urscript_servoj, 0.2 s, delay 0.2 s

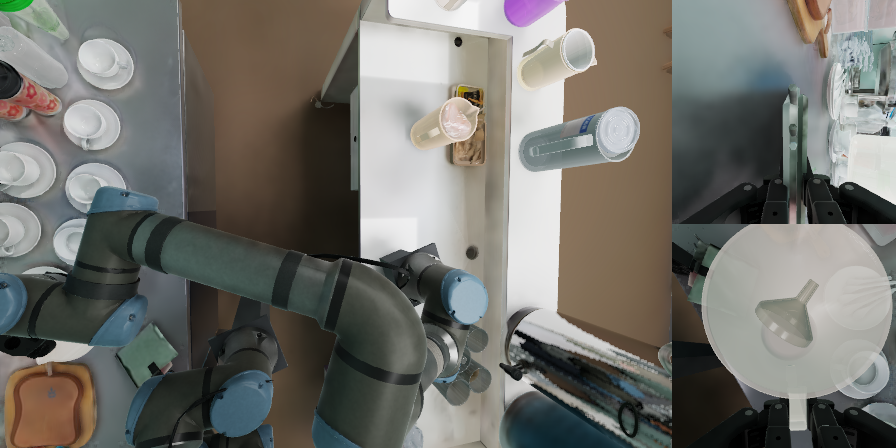R joints 144 -43 61 -111 -76 -74, 306 492 245, -16 20 -97, 79 62 0, 16. L joints 73 -138 -150 -41 58 71, 27 548 38, 84 32 -43, 40 15 90, 12. Camera 353 87 972, -13 -20 -97, -33 -92 23
servoj([2.5139, -0.7577, 1.0713, -1.9355, -1.3350, -1.2895]) # right
rq_move(208) # right
servoj([1.2780, -2.4084, -2.6156, -0.7129, 1.0179, 1.2440]) # left
rq_move(219) # left

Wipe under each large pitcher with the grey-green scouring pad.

rq_move(255) # right
servoj([1.1748, -2.3670, -2.5094, -0.8125, 0.9295, 1.1749]) # left
rq_move(255) # left
